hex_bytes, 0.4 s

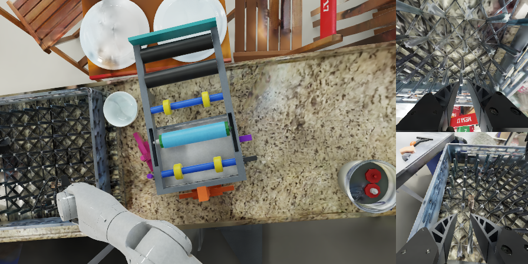R -573 976 -222, -63 77 -12, -19 -1 98, 27. L -803 975 -29, -7 92 39, -98 0 -19, 27. Camera 1101, -12 99 0, 99 12 0

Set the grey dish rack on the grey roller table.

7C7800847800800800B328278058507F7809806B3F
